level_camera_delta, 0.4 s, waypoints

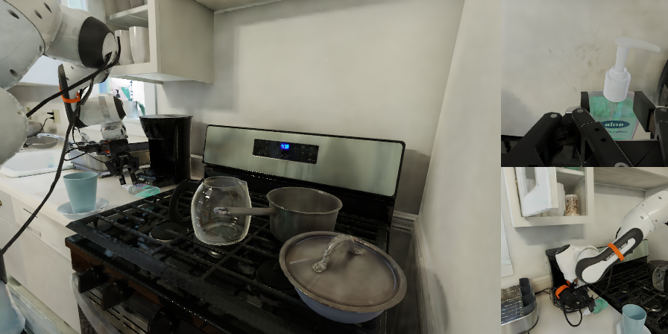R -478 298 946, 29 94 -16, 41 3 91, 48. Camera 350, 1 22 97, 100 -5 0

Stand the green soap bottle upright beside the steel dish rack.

R504535505502501498501
